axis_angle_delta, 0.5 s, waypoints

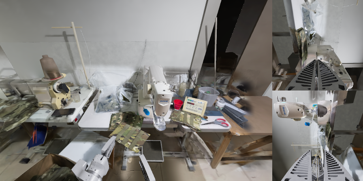R 311 2 117, 94 35 0, 0 0 -100, 39. L 426 153 116, 95 -30 0, 0 0 100, 3. Base. Camera 42 23 646, 86 1 -50, 1 -100 -1

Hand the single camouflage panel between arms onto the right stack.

right position: 2.0 0.8 0.1; rotation: 0.29 -0.61 -0.74 0.4; gripper: 3.4
left position: 0.0 0.0 0.0; gripper: 0.0
